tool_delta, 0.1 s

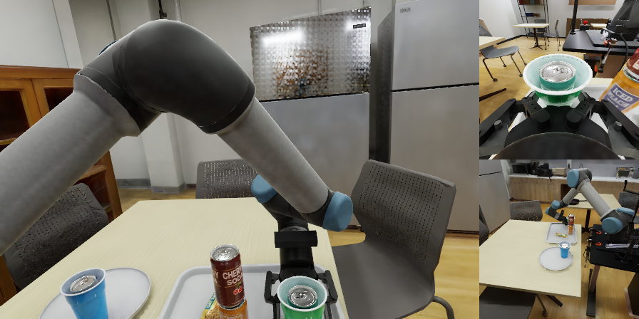R 77 450 451, -10 49 -86, -99 0 12, 85. Camera 503, -2 24 97, 99 10 0

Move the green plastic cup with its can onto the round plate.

R503499497500499501499
